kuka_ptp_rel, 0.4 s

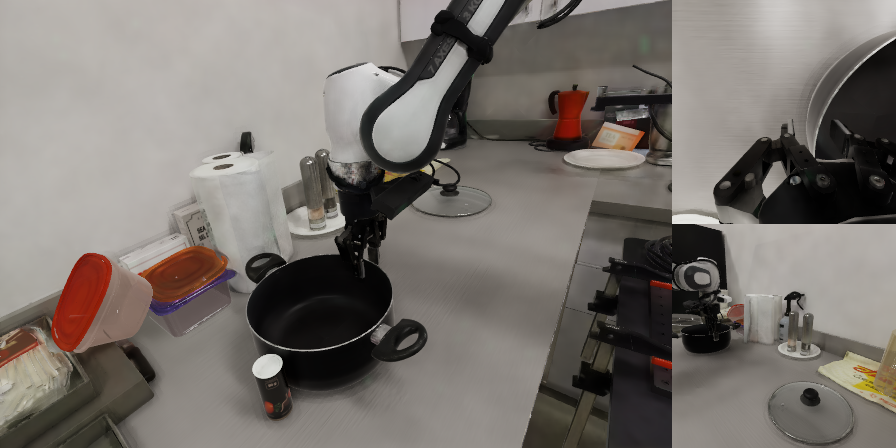R joints 13 27 4 -118 -5 144 22, 566 177 90, -1 0 -100, 0 100 0, 42. Camera 254 591 437, 60 -67 -44, -77 -62 -12

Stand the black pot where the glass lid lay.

PTP_REL {A1 0.38, A2 -0.01, A3 -0.34, A4 -0.22, A5 0.00, A6 0.50, A7 0.31}
GRIP(0.0)
